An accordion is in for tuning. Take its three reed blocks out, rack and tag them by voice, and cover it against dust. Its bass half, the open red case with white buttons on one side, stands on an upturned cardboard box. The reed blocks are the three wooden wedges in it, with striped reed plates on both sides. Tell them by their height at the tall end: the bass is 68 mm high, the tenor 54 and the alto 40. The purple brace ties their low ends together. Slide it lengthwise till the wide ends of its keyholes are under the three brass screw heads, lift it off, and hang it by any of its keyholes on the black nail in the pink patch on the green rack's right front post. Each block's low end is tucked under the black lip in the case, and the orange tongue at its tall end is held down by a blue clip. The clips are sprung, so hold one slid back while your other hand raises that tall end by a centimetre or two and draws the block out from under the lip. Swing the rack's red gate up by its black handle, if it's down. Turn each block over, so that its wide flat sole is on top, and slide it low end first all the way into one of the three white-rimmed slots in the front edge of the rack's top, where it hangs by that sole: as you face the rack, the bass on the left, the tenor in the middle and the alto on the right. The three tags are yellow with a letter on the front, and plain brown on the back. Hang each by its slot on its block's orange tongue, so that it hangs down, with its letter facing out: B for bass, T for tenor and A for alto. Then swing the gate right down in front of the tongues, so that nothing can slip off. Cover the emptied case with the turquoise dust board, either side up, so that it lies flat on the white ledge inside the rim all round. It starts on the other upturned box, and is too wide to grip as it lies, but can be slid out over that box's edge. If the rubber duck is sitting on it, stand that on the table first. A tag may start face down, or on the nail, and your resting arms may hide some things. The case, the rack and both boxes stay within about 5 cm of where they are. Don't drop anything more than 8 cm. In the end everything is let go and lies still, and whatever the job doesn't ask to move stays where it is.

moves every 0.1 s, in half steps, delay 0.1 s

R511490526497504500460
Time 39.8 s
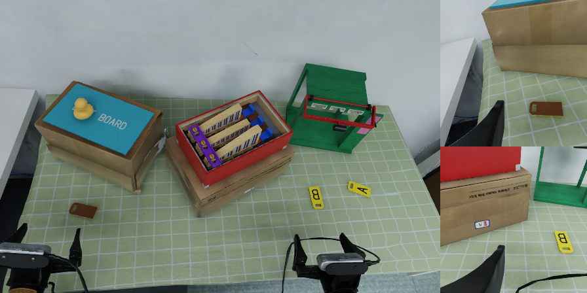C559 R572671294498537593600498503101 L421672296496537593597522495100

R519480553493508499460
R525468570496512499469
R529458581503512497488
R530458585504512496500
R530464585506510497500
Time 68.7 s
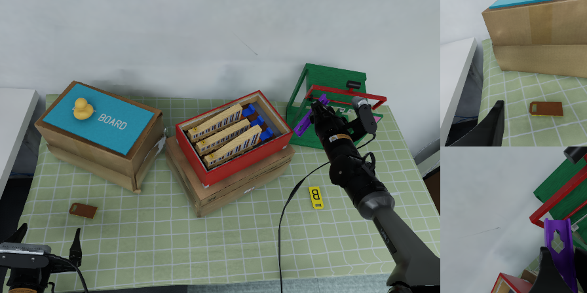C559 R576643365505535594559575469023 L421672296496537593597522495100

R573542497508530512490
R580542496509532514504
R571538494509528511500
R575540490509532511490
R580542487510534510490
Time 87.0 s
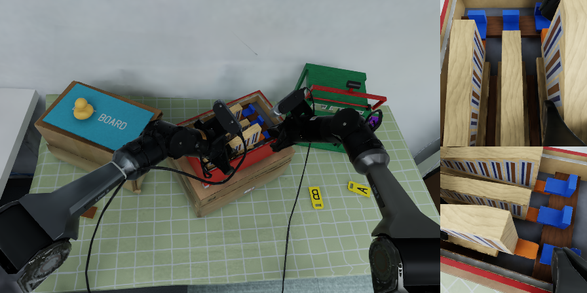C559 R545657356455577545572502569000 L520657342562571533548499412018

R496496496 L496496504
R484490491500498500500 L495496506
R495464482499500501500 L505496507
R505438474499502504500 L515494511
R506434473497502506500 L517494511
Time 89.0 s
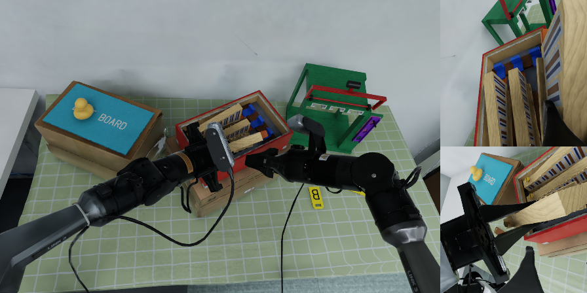C559 R529636322433562540572567519050 L516641334567547558536548420018

R440454412472510545500 L469454466552522494490
R444454413471510544500 L467454462551524492490
R448454411469510545500 L466454457549526491490
R453454413469508545500 L463456449546526491490
R457456414471508546500 L461458445545528490490
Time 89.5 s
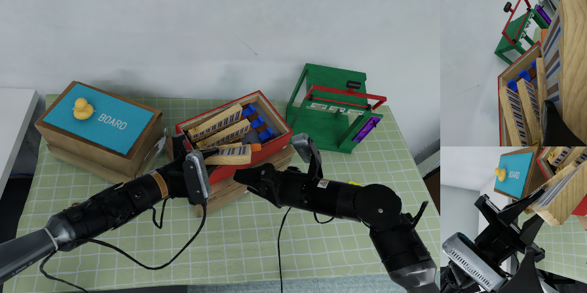C559 R521629307422549539551586494050 L508637326577526558523574437018

R461454415471506546500 L458458437543530488490
R467454415471506546500 L456460432543530488490
R473456420471504544500 L456462429539530490490
R477458427475502539500 L459466432535528492490
R481464436479500535500 L467470439529524492490
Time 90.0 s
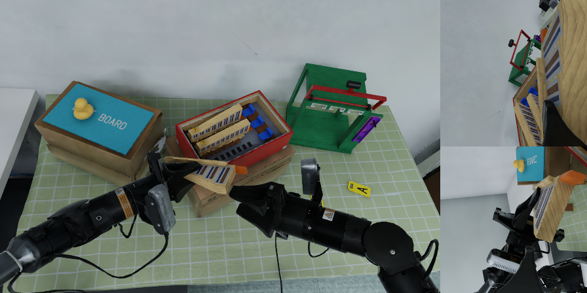C559 R517623296415535540526593474050 L499632314588508547516588455018

R484472450487496523500 L473474447522520493490
R486480462492494514500 L477476457518516495490
R488484469496492510500 L480480465515514495490
R488486472497490509500 L485484469511512494490
R489488474499490507500 L486486474510510495490
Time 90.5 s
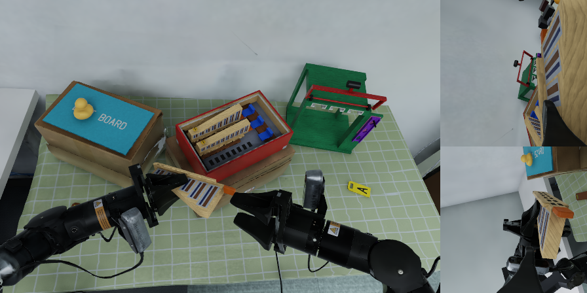C559 R516620292414530540518593469050 L495629306592501538514593465018

R489488471499490507500 L486486476508508497490
R491492475500492506500 L486486476508508497490
R492496482499492504500 L488486478507508495490
R495498487 L489488479506506497490
R498498493 L494490483503504497490
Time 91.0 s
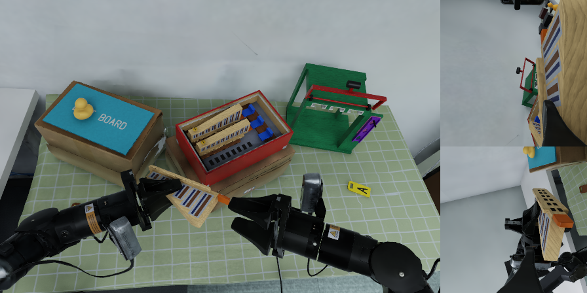C559 R515619289411527536516594470050 L492628303594498534513594469018

L495492487
L497492492
L498494493
L498494493
L497494494
L497494494
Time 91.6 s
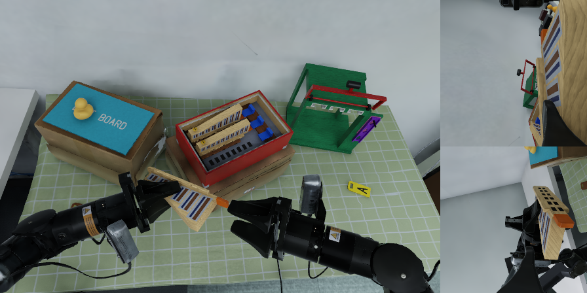C559 R515619289411527536516594470050 L492627302594498534513594469018

L498496496
hold
hold
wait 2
R479510508497492503500
R464518513493484507500
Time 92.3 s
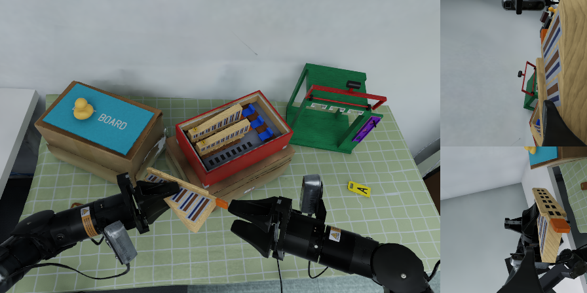C559 R515619289410527535516594470050 L492627302594497533514594469018

R461520516493482507500
R462518511495482506500
R463514507496486504500
R466512504496488504500
R475510504497492503500
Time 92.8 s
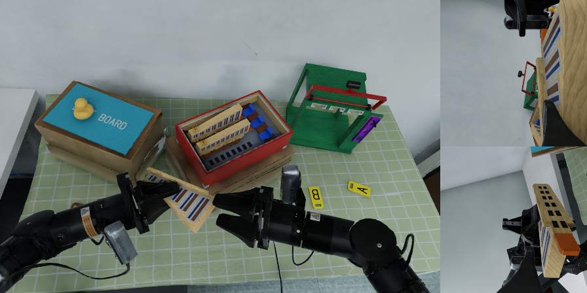C559 R507622292406524525515594468050 L492627302594497533514594469018

R479508505
R480508506
R479508508
R481508509
R481506509
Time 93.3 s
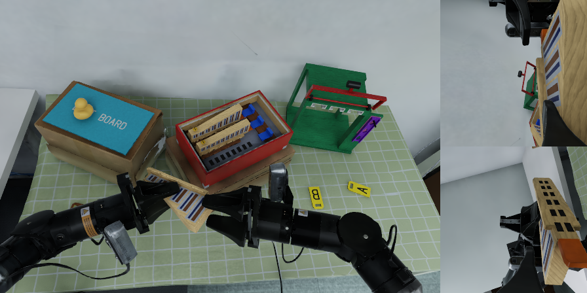C559 R504623292405523523515593468050 L492627302594497533514594469018

R486504506
R492502506
R496500504
R494500503
R494500503500500500460
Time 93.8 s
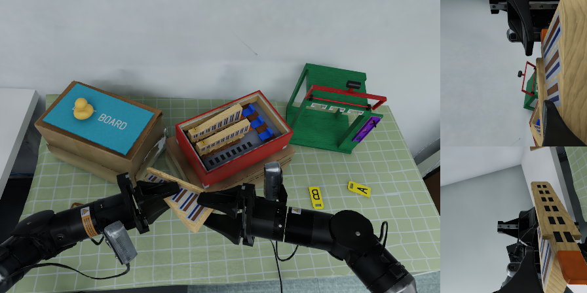C559 R503624293406524524515593467050 L492627302594497533514594469018

R494500503500500500460
R497500503500500500472
R499500501500500500490
R499500501499500499491
R499500501500500500491
